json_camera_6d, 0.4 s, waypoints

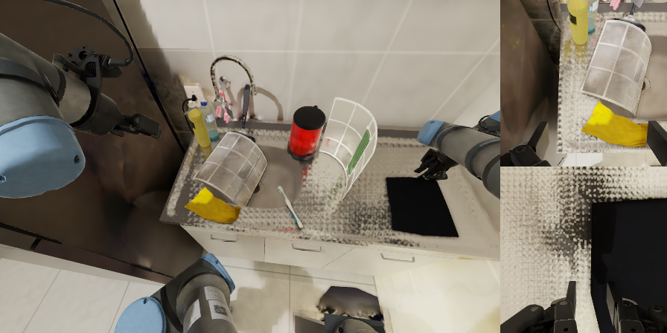R 688 32 806, -12 54 84, -23 80 -55, 30. L -263 -78 480, 10 12 99, 99 8 -11, 88. Camera 745, -5 -57 -82
{"right": {"position": [0.688, 0.032, 0.806], "rotation": [0.965, 0.259, -0.031, -0.234, 0.804, -0.547], "gripper": 0.030}, "left": {"position": [-0.263, -0.078, 0.480], "rotation": [0.089, -0.989, 0.114, 0.991, 0.076, -0.112], "gripper": 0.088}}

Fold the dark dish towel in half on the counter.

{"right": {"position": [0.693, 0.033, 0.812], "rotation": [0.963, 0.267, -0.037, -0.243, 0.802, -0.546], "gripper": 0.030}, "left": {"position": [-0.263, -0.078, 0.480], "rotation": [0.089, -0.989, 0.114, 0.991, 0.076, -0.112], "gripper": 0.088}}
